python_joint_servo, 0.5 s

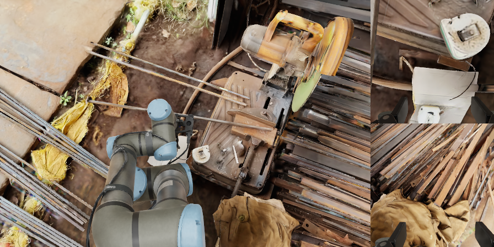R joints -73 -55 -112 -78 83 14, 375 -276 598, 47 0 -88, 2 -100 1, 88. L joints -13 -64 -158 -49 79 101, 224 377 212, 19 -7 -98, -41 -91 -2, 82. Camera 112 -20 1420, 12 35 -93, 94 -34 0
right.servo_j([-1.266, -0.954, -1.946, -1.364, 1.457, 0.248])
right.gripper.move(0.088)
left.servo_j([-0.219, -1.108, -2.753, -0.858, 1.385, 1.769])
left.gripper.move(0.082)

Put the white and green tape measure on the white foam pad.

left.servo_j([-0.708, -1.090, -2.712, -0.827, 1.470, 0.844])
left.gripper.move(0.087)
